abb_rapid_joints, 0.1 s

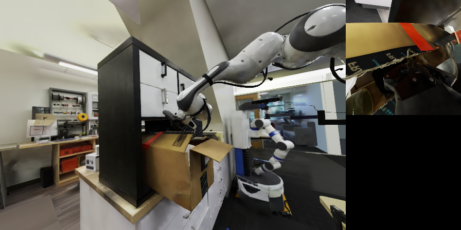R joints 0 27 3 -101 38 159 80, 786 40 232, 55 26 -79, 80 -42 42, 11. Camera 380 524 370, 57 -82 5, -82 -57 -5
MoveAbsJ [-0.3,26.8,2.8,-100.6,38.1,158.9,80.1], vmax, fine, tool0;
g_MoveTo 10.6;

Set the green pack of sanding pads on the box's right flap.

MoveAbsJ [0.2,21.4,2.0,-106.2,37.0,156.6,81.0], vmax, fine, tool0;
g_MoveTo 0.0;
